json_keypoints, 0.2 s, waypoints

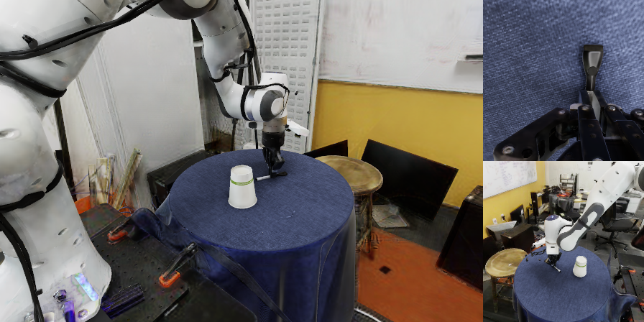R 642 -48 16, 0 0 -100, -54 -84 0, 9. Camera -51 -476 475, 69 57 -45, 62 -78 -3
{"arm": {"points": [641.2, -47.3, 135.9, 649.6, -35.2, 15.9, 634.0, -59.9, 15.9]}}

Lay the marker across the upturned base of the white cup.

{"arm": {"points": [637.2, -47.4, 170.2, 642.5, -39.4, 50.2, 631.3, -56.1, 50.3]}}
